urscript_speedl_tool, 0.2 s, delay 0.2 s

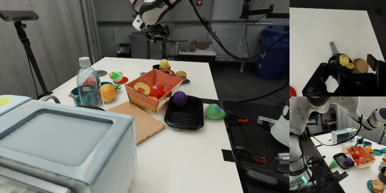R 94 203 1007, 41 77 48, 89 -23 -39, 68. Camera 439, -1 49 87, 100 1 0

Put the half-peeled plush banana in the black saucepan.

speedl(in_tool([0.000, 0.000, 0.000, 0.00, 0.00, 0.00]), a=5)
rq_move(57)
